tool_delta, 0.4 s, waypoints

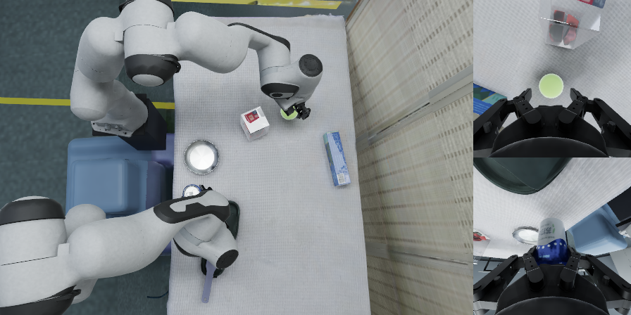R -157 1134 95, -39 70 59, -83 0 -56, 63. L 199 1164 424, 0 100 0, -59 0 81, 84. Camera 1243, -1 98 19, 100 1 0

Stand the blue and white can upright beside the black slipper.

R507502508500500501460 L500500508500500500500
